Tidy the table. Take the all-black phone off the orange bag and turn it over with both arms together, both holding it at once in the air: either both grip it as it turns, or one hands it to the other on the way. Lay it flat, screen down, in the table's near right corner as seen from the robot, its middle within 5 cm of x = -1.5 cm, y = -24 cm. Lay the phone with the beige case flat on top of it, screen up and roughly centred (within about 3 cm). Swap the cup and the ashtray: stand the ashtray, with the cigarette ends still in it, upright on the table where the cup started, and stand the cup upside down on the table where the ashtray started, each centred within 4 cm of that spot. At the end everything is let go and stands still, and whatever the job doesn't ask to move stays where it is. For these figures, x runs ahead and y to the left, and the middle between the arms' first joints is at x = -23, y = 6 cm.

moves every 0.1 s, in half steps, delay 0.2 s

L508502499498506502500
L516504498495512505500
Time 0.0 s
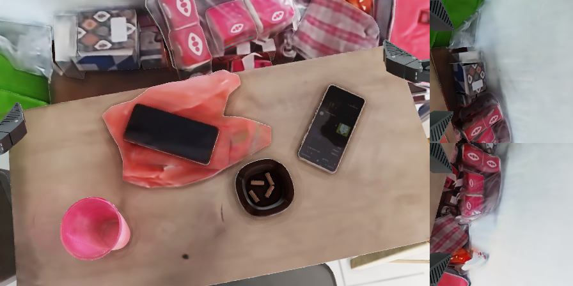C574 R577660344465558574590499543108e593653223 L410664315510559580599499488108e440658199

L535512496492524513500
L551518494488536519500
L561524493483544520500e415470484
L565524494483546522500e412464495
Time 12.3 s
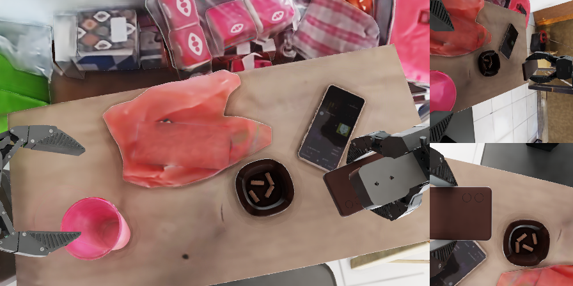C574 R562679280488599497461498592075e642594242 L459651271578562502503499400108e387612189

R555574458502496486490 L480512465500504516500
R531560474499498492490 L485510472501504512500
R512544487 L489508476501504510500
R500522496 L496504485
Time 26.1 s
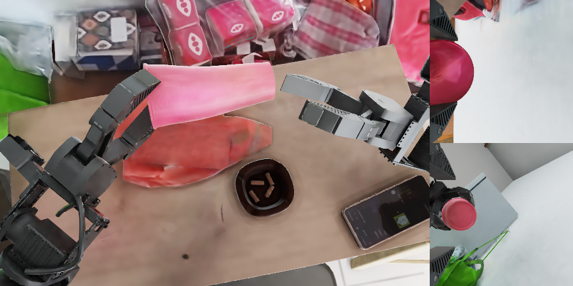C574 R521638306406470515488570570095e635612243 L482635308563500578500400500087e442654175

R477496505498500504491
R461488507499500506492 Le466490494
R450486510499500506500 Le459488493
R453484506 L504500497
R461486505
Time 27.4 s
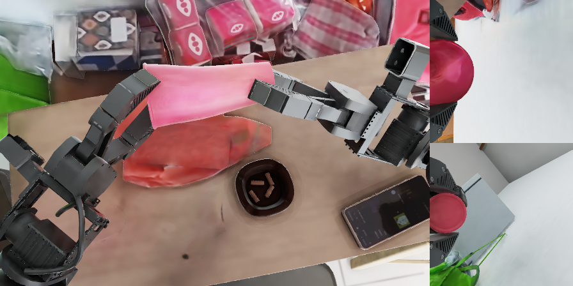C574 R509634309407466515486570570058e629620246 L482635308563500578500400500087e434652174

R498500498500500500485
L500500500500500500521
L502500500500500500521
L500500500500500500518
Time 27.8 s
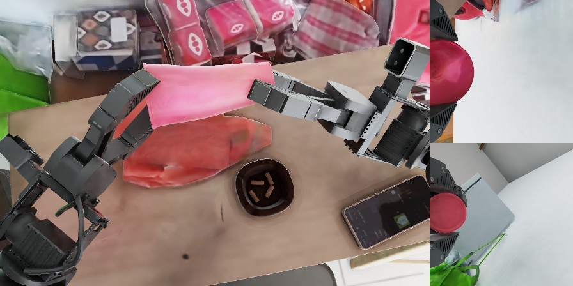C574 R509634309407466515486570570058e629620246 L482635308563500578500400500088e434652174

L500500500500500500509
L498502502
L498502502
L500502500
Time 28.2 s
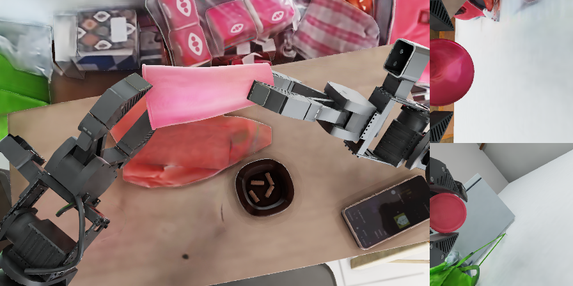C574 R508634309407467515486570570058e629620246 L483635308563499578500400500108e434651174

hold
R514500504 L485500494
R530500506 L471500488
R542508505502502482490 L476516479504506513500
R546516502504502464490 L487528472509516521500
R549516496506500452490 L505542474514524530500
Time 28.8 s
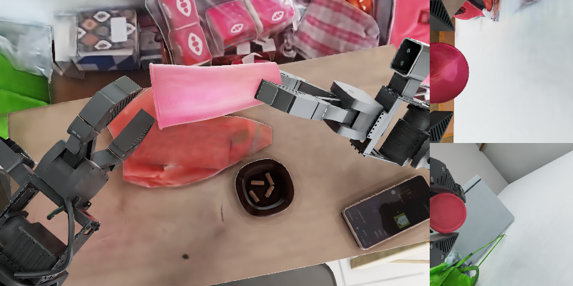C574 R512635309406468515487571570058e631616245 L480635307564499577501400498108e431650173

R547516494507502446490 L519550478517526538500
R545514491509502445490 L535552480519530541500
R542514489509500445490 L547552480519534541500
R542514489509500443490 L551552480521536541500
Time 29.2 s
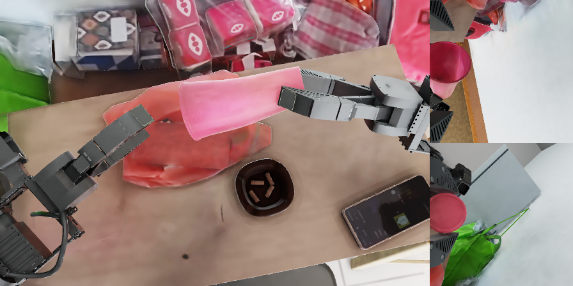C574 R521640308401502517513568572058e640597243 L482644301576508565523404485108e420646176

R541512491509500443490 L551550480521536543500
R539510491509500445490 L551550480521534543500
R539510493511502445490 L551548478521536541500
R539508493511502445490 L554548474521536541500
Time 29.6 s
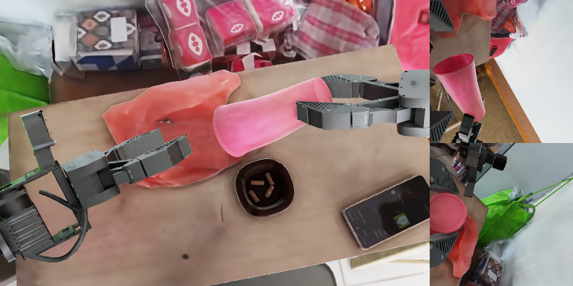C574 R530645306411542518540553574058e644579239 L492656297584526547545419463108e413644187

R539508493509500445490e497490512 L553548476521536543500
R535506496509500447490e495534528 L555548475521538541500
R531508494508500451490 L553546478523536541500
R521504493507498459490 L554548474521536543500
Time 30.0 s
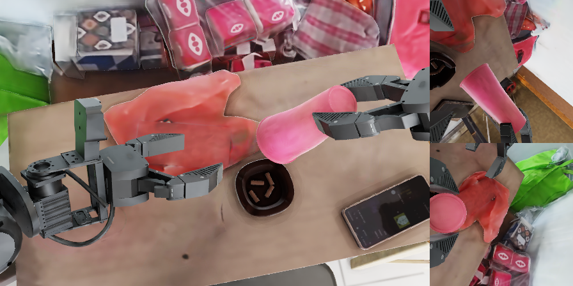C574 R540650304437574523560527575058e643575240 L502668292583547531555443439108e409642200

R514496500508498467490 L555548475521538543500
R504494502507498479490 L555546477521538541500
R504498500504498482490 L555548475521538541500
R504500500501500490490 L551546476521536539500
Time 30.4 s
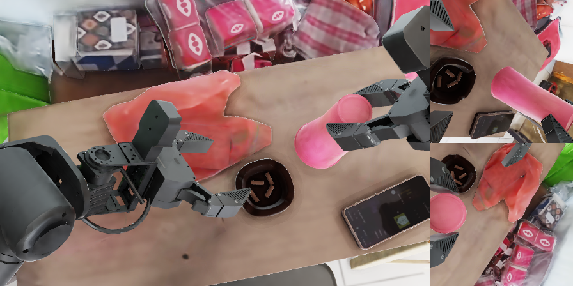C574 R546652302463589527565504576058e638595251 L511679288571568520550471419108e410641216

L549544476519534539500
L534532482513524528500
L524518489508516517500
L504512499505506509500
